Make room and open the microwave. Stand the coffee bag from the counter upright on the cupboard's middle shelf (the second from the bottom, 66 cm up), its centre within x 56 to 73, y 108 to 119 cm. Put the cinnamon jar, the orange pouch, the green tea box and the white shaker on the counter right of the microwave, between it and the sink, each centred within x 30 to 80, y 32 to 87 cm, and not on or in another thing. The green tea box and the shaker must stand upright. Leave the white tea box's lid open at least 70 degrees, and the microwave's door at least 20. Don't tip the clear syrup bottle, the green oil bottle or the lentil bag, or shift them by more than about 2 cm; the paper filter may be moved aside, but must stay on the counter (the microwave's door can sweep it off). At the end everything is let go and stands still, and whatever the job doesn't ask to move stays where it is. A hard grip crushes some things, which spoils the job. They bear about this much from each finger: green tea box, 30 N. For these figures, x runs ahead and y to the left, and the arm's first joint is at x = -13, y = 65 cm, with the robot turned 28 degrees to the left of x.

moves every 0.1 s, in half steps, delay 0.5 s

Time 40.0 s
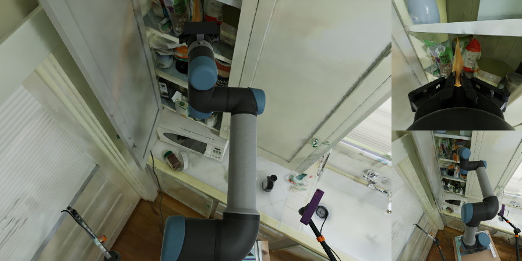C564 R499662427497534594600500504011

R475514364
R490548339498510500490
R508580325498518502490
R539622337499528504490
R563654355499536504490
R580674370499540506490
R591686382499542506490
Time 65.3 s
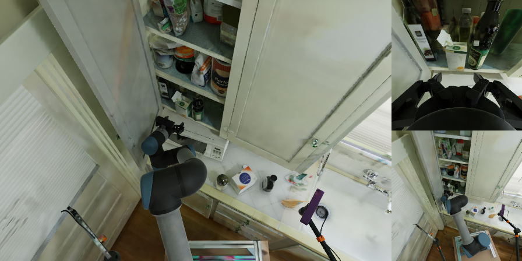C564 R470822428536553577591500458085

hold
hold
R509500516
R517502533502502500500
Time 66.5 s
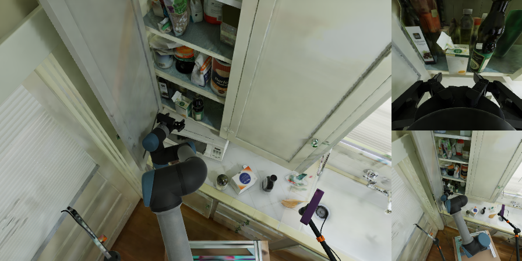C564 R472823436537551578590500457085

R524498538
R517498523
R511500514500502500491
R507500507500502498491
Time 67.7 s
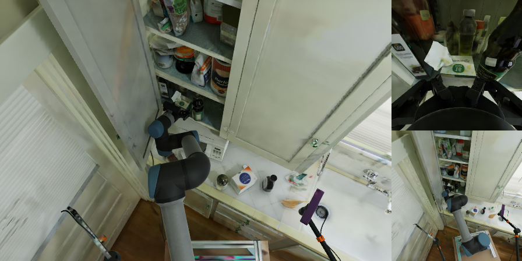C564 R479823451541549577588500452076

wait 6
R500500500500500500494
R500500500500500500494
R500500500500500500494
hold
hold
hold
hold
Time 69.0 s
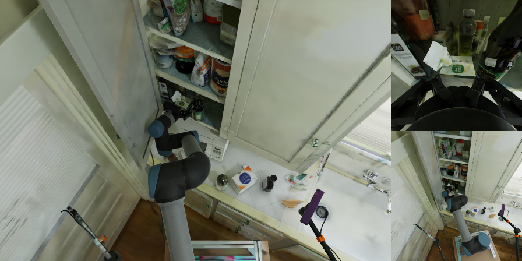C564 R480823451542549576588500452074

hold
hold
hold
hold
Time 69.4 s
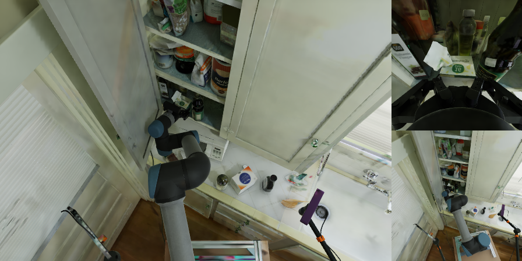C564 R480823450542549576588499452070

hold
R500494498
R499486496
R496482491
R491476487
R489478484
R486480480
R487484484
R489488488
R493488493
R495490497
R496490499
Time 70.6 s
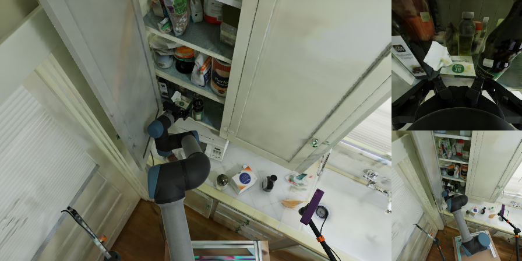C564 R479821449542550576588499452070

R496490499
R496490501
R498492500
R498496500
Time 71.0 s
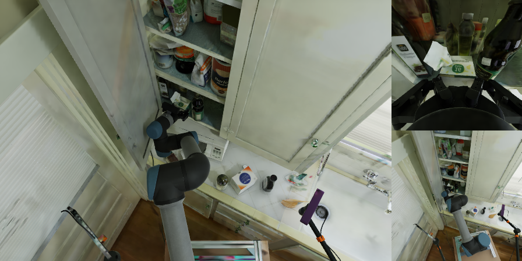C564 R478821448542550576588499452070

hold
hold
hold
hold
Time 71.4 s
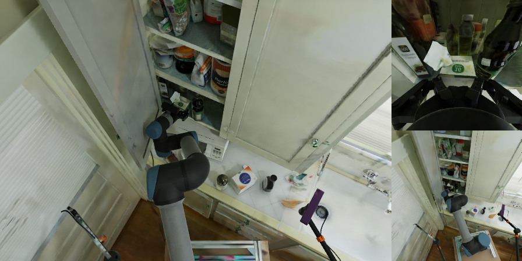C564 R478820448542549576588499452070

R492502481500494500500
R484502460500486500500
R476502429498484500500
R469500404498482500500
R471500375498488500500
R477502354500496500500
R504508336500506500500
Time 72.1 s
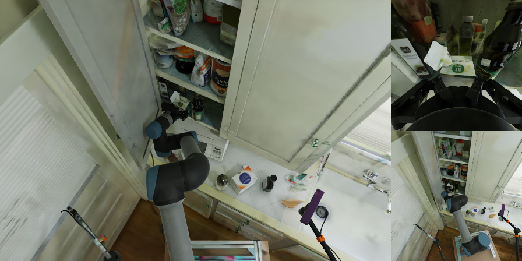C564 R477820447541549577588500453070

R530516325502514500500
R577538334502528500500
R618558346500540500500
R649574358500550500500
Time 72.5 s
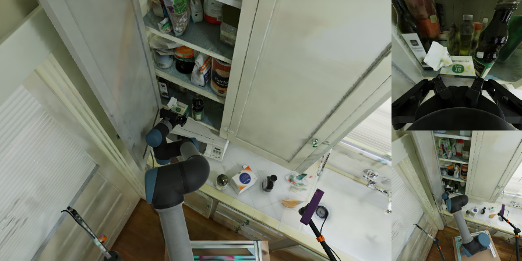C564 R474820435536550579591500459070

R669584366500556500500
R678588369500560500500
R679594366500562500500
R676596359500562500500
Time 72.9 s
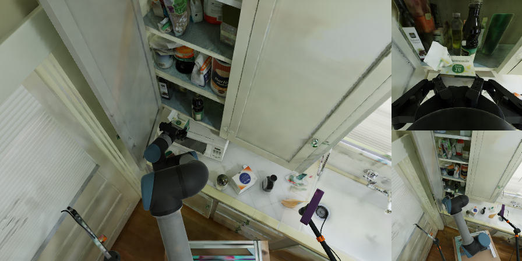C564 R479823415542549576588500452070

R672598352498562500500
R664598343498560500500
R657596334498560500500
R646594324498558500500
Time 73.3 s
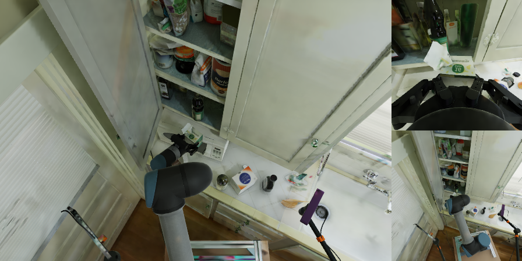C564 R501834397560549563572501431070

R637592318498558500500
R630592311498558500500
R625590306498556500500
R627590309498556500500
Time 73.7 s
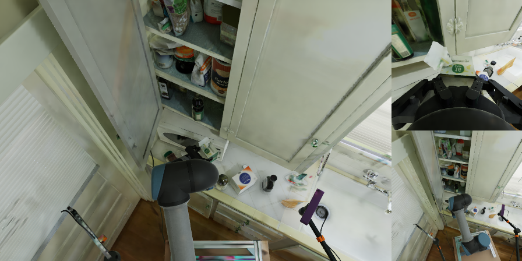C564 R521845379574550546552501415070

R632592313498558500500
R645592326498560500500
R658594340498560500500
R672596362498562498500
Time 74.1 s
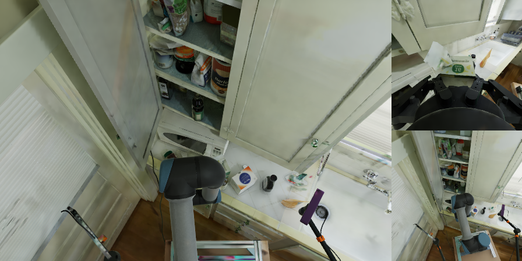C564 R537855357582550527531501405070

R684598380498562498500
R697598404498562498500
R706598426498562500500
R711596446500560500500
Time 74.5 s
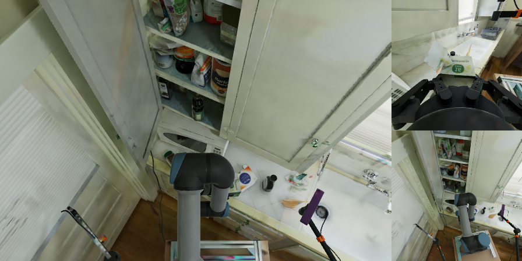C564 R554866337586550507507501400070

R716594457498560500500
R713598466498558500500
R712600468498556500500
R678618471498546500500
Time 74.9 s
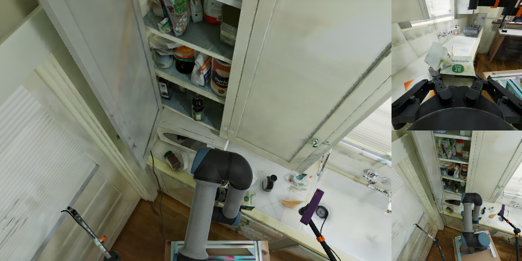C564 R577877325585550484481500402070

R647634471498534500500
R603638473498522500500
R569636476498514500500
R541614482498508500500
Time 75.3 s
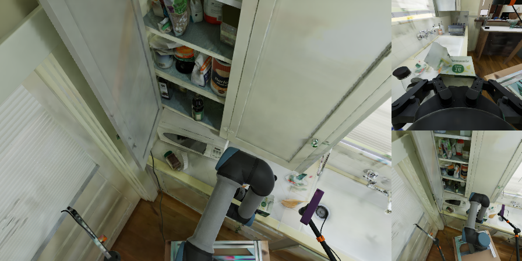C564 R602888321579550464459500409070

R524594485
R512564489
R505542493
R503524493500500500515
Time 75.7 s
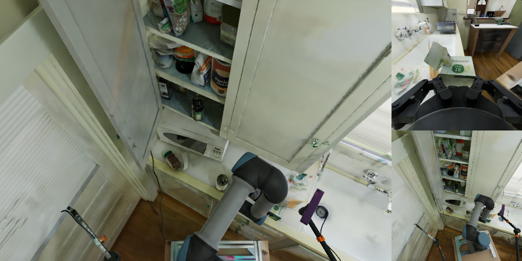C564 R616903319575550455449500414070

R501514494500500500515
R501510494500500500515
R501508496498500502515
R499506496498500502508
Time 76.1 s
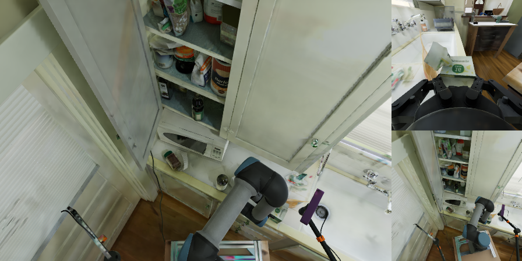C564 R618911318574549454447500415070

R500504498
hold
hold
hold
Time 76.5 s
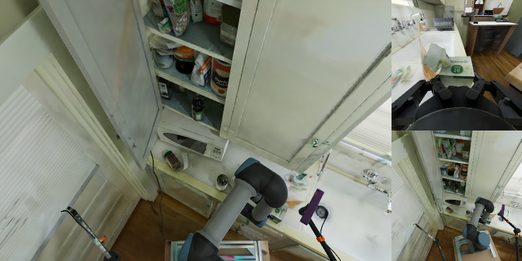C564 R618912318574549455448500415085

hold
hold
hold
hold
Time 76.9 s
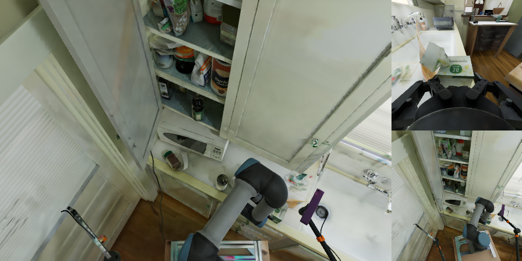C564 R618913317574550454448500415085

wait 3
R484488513
R468476525
R439460543500494500500
R416446560498488502500
R382434574491466508500
R356424586486444513500
R337420592481426518500
R325416594478414521500
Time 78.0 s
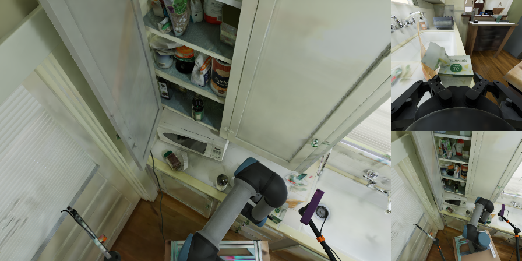C564 R616912319574550454448499415085

R319414597476408523500
R316414598474404524500
R314416598474402524500
R312420599474402524500
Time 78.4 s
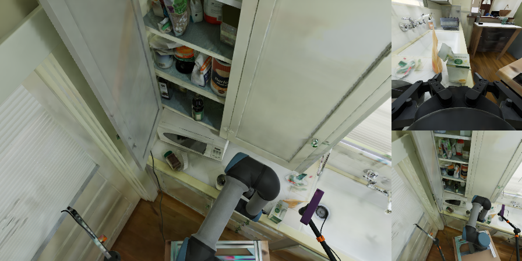C564 R602904328578551464461495408085

R309428597474402524500
R309434597474402524500
R307444597474402524500
R307452597474402524500
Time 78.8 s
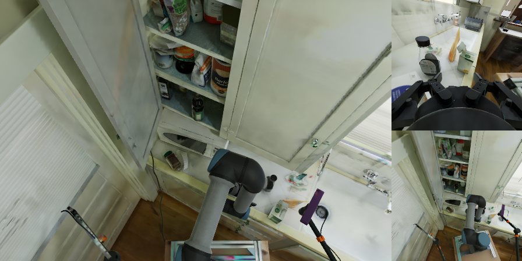C564 R581894340582557490499483401085

R307464597474400524500
R307472596476400523500
R307484596476400523500
R307492594476402523500
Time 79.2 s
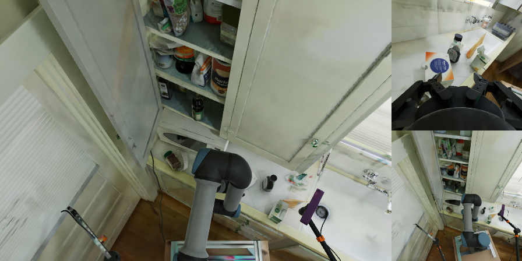C564 R558886352574565515540475412085

R307504594474402524500
R305512594474402524500
R305522596474402524500
R305530596474402524500
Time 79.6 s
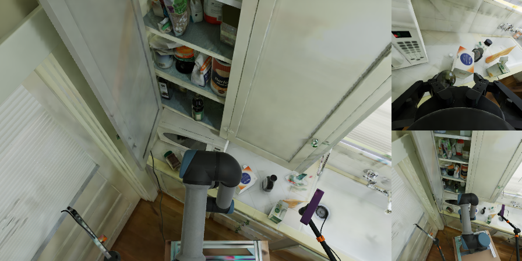C564 R536882364557575535574472439085

R305534596474402524500
R307538594474402524500
R316536590476408523500
R325534584478412523500
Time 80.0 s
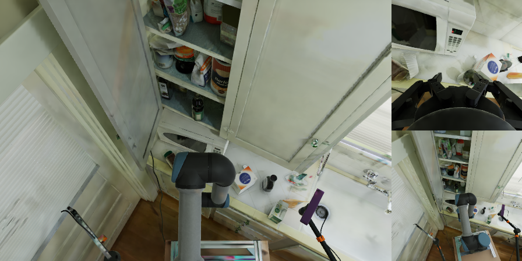C564 R513883375532584544594476476085

R347532573480422520500
R365530561481432518500
R395524547486448513500
R419520534490460510500
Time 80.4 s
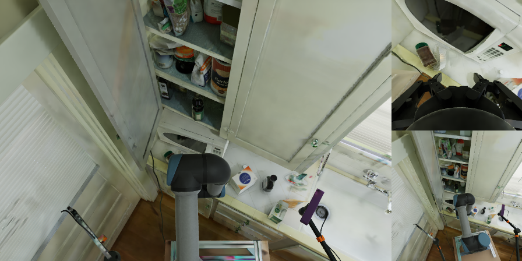C564 R487888388503591541597487523085

R447514523493474505500
R468510513495484503500
R483508505496490503500
R490506502
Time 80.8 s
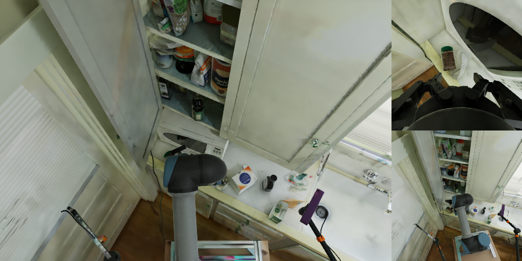C564 R472891395486594533588496548085

R494506499
R496506499
R498506498
R500504500
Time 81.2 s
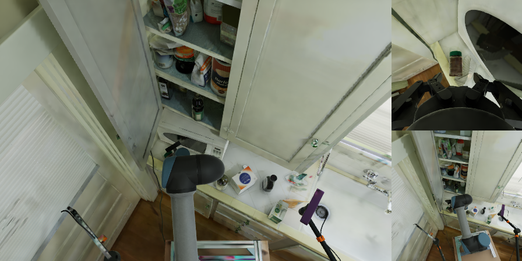C564 R466892398481594528582499557085

hold
hold
hold
hold
